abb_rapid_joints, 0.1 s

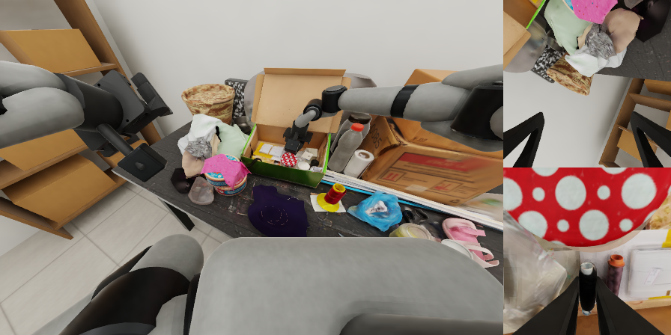R joints -77 34 -74 -75 -13 -30 -73, 534 -115 76, 0 0 -100, 46 89 0, 17. L joints 47 70 128 -139 27 -37 -86, 325 267 325, 79 0 -61, -35 82 -45, 89. Torso joints 474. Base. Camera 63 60 463, 70 1 -71, 0 -100 -1
T_ROB_R: MoveAbsJ [-77.5,34.5,-73.9,-75.3,-12.6,-30.0,-72.8], vmax, fine, tool0;
T_ROB_R: g_MoveTo 16.9;
T_ROB_L: MoveAbsJ [47.3,69.7,127.7,-139.3,26.6,-36.6,-86.1], vmax, fine, tool0;
T_ROB_L: g_MoveTo 89.3;
Set_torso [473.7];
Set_base [0.0,0.0,0.0];

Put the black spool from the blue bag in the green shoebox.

T_ROB_R: MoveAbsJ [-77.5,34.4,-73.9,-75.2,-12.7,-29.9,-72.7], vmax, fine, tool0;
T_ROB_R: g_MoveTo 28.2;
T_ROB_L: g_MoveTo 89.1;
